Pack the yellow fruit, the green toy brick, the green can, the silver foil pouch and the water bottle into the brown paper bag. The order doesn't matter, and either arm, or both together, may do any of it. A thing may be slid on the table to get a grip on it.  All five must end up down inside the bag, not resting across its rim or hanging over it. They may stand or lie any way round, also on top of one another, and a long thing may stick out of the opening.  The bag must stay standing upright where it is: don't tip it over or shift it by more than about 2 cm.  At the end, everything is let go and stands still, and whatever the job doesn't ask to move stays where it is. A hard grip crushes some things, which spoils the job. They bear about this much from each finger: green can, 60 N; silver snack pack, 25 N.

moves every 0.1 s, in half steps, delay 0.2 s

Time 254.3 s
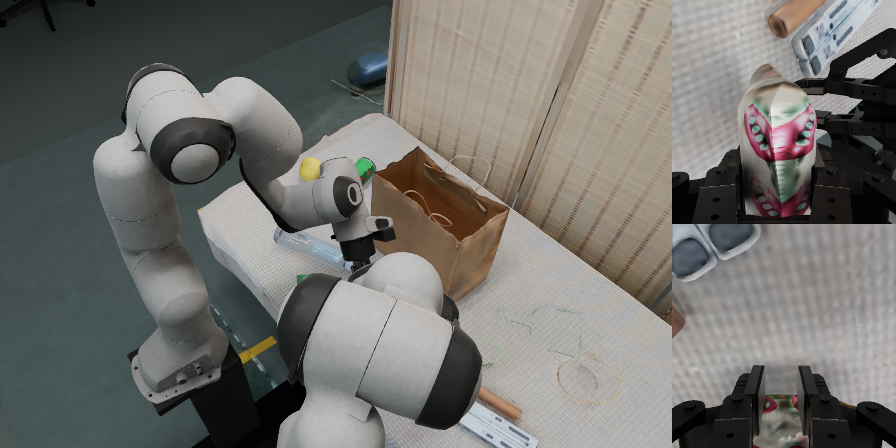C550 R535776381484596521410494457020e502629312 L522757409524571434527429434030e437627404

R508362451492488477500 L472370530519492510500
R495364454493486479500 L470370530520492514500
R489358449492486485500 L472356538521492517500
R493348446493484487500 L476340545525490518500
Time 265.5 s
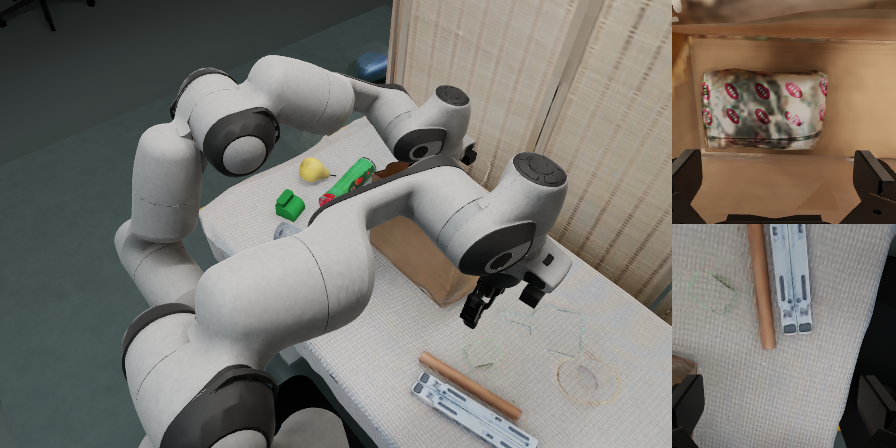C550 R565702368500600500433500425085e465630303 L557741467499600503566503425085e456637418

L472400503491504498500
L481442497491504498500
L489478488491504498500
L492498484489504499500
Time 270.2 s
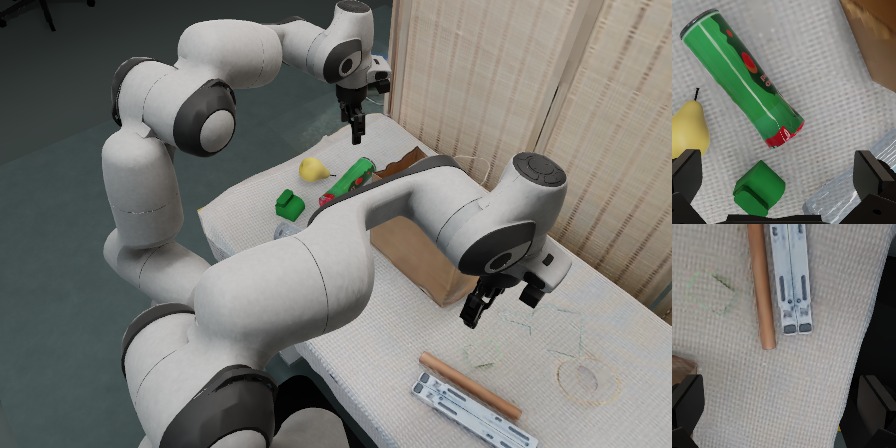C550 R565702368500600500433500425085e465630303 L509724511499600500528500404085e438630419

L457560560500522500500
L466552552498518500500
L464556552498518500500
L462558555498518500500
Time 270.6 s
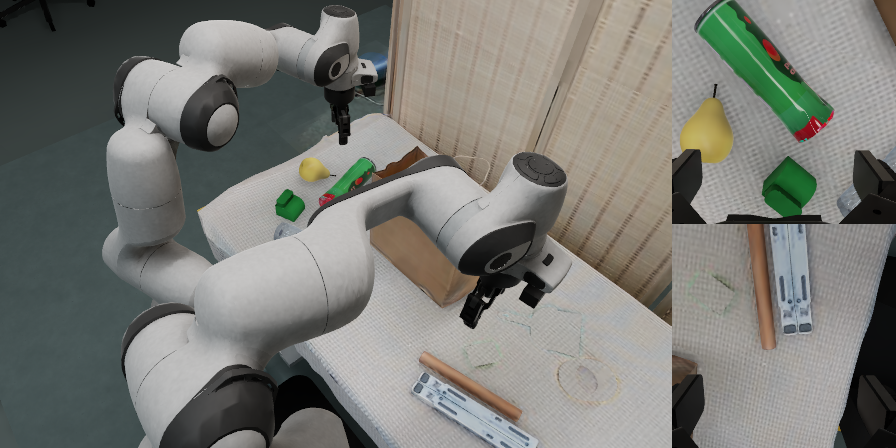C550 R565702368500600500433500425085e465630303 L502730518500600500520500402085e438632423

L459562560500520500500
L468552551500516500500
L466556554500516500500
L467560556500518500500
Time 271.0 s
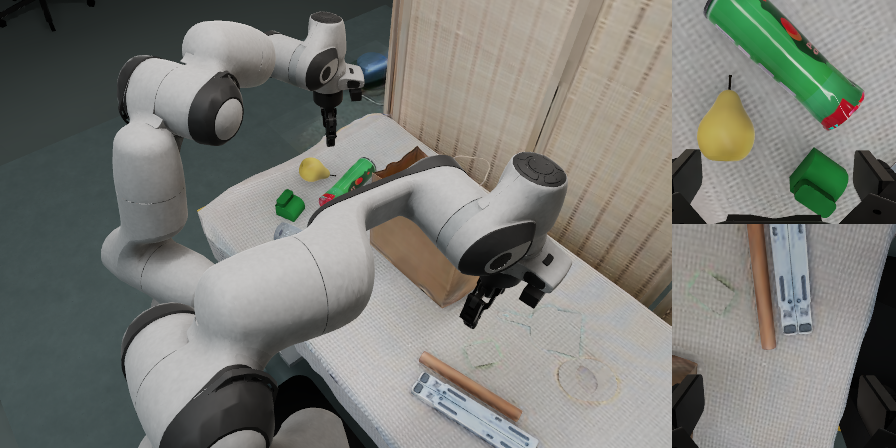C550 R565702368500600500433500425085e465630303 L495738525500600500511500401085e438634427

L465564558500520500500
L470556555498518500500
L474552552498516500500
L482546550500514500500
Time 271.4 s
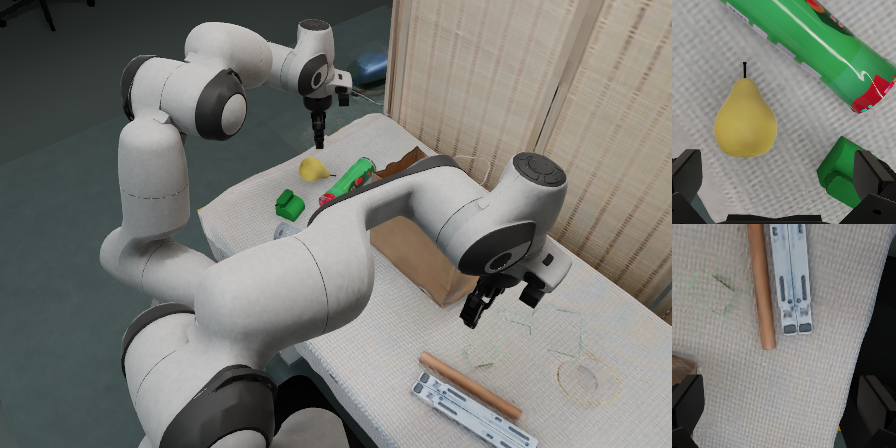C550 R565702368500600500433500425085e465630303 L487747531500600500502500400085e438637432

L487540547500512500500
L490534542500512500500
L493530539500510502500
L495526536500508502500
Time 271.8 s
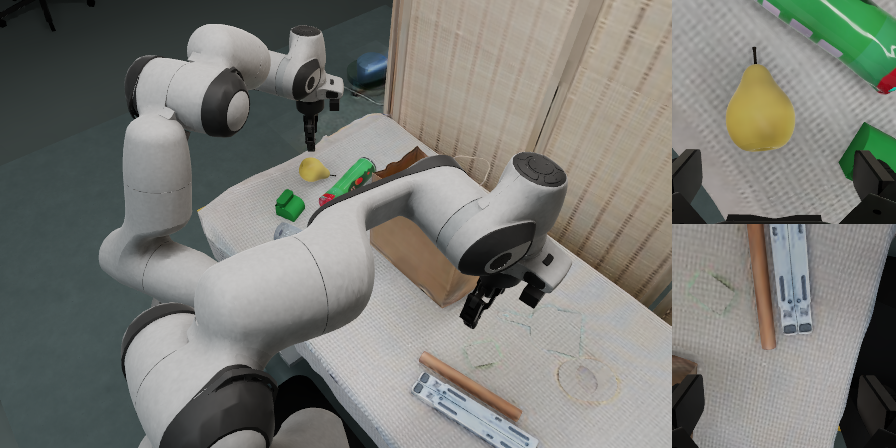C550 R565702368500600500433500425085e465630303 L484751535500600500498500400085e438639436

L496522534500508502500
L496522532500508500500
L496522532500508500500
L496522532500508500500
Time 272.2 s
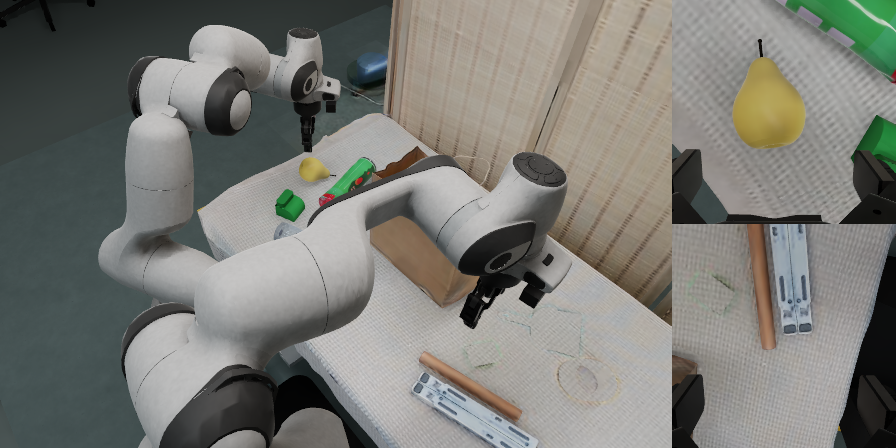C550 R565702368500600500433500425085e465630303 L482754537500600500495500400085e439640439

L499520529
L504516524
L507512521
L509510520
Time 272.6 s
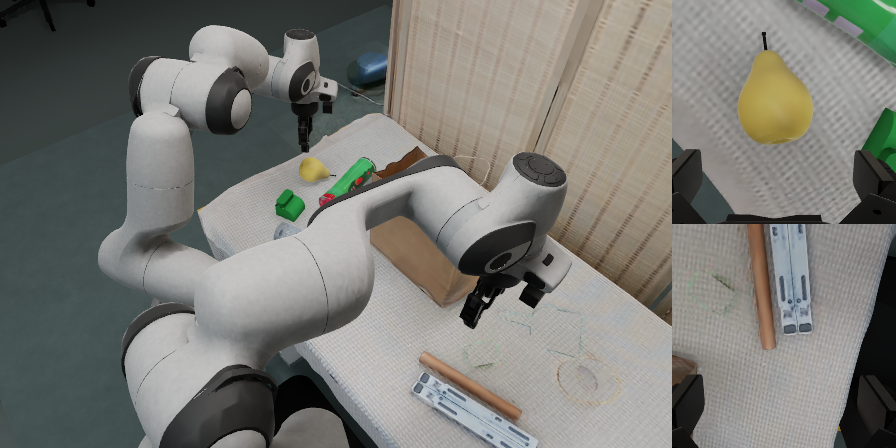C550 R565702368500600500433500425085e465630303 L480756539500600500493500400085e438641440

L509508518
L509508518
L506510517
L505508511
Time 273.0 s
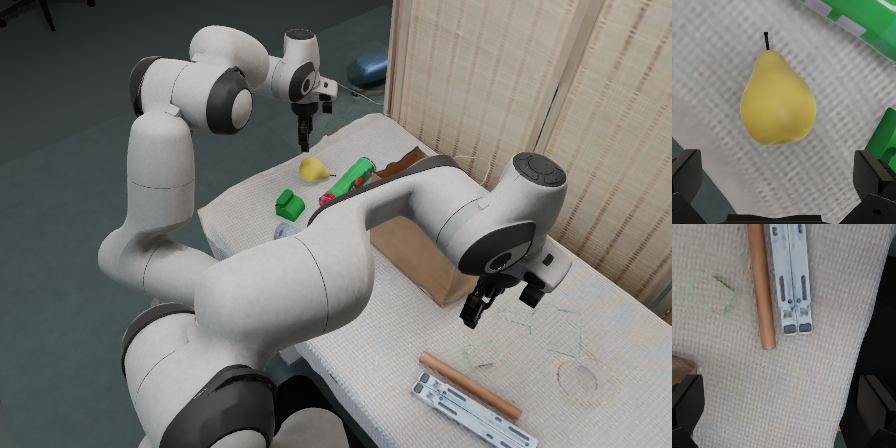C550 R565702368500600500433500425085e465630303 L480756540500600500492500400085e439642441

L501506506
hold
L499496496
L499494494
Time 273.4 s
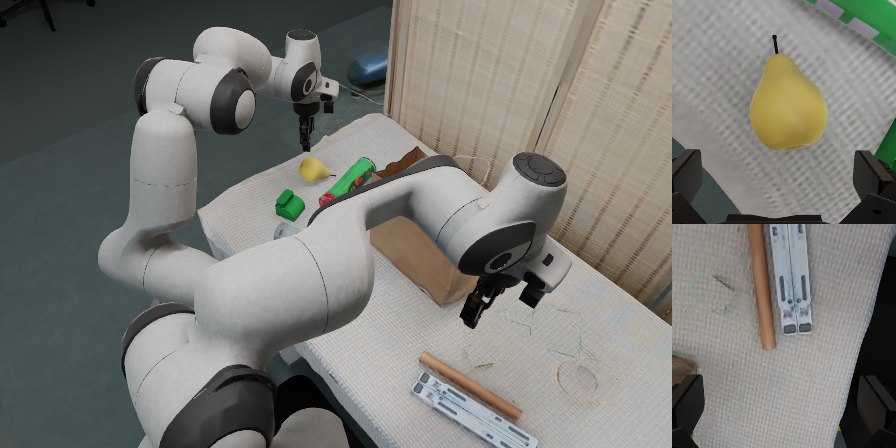C550 R565702368500600500433500425085e465630303 L481758542500600500491500400085e439644443

L500494494
L498494492
L499494494
L497496495
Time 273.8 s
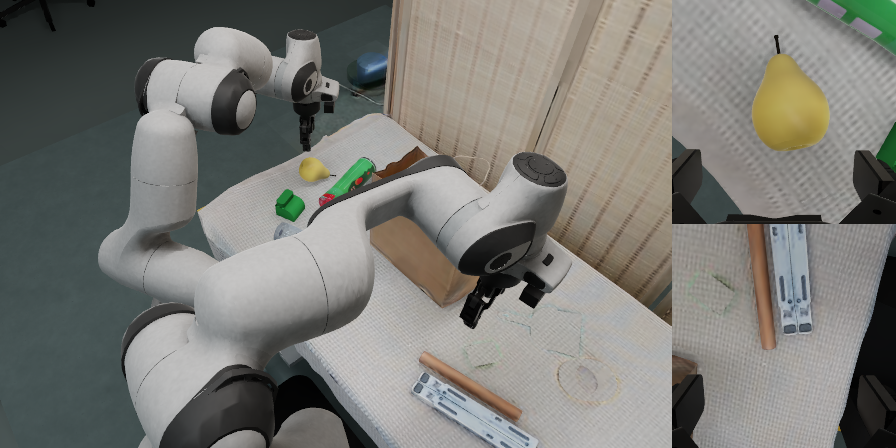C550 R565702368500600500433500425085e465630303 L481758542500600500491500400085e440644443

L497494495
L497496497
L499496496
L499496496
L500518492500490500500
L501542489500480500500
L501572487500472502500
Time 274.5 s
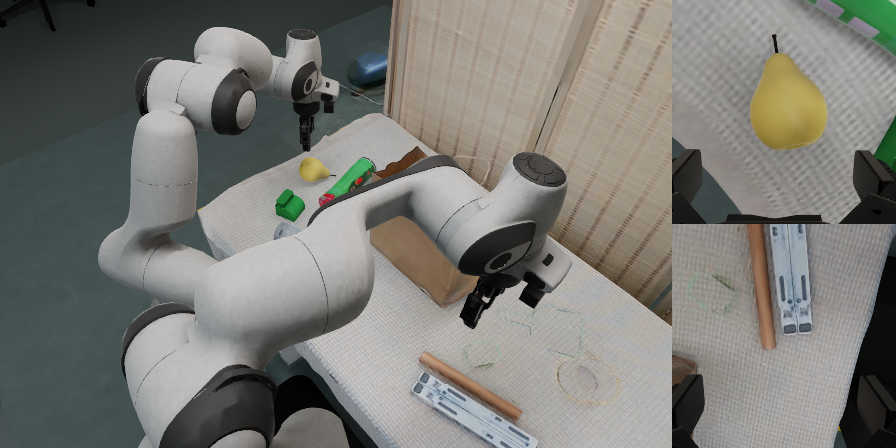C550 R565702368500600500433500425085e465630303 L481758542500600499491499400085e440644443

L503598489502466501500
L507596494502470501500
L506598500502478500500
L505590505504484499500
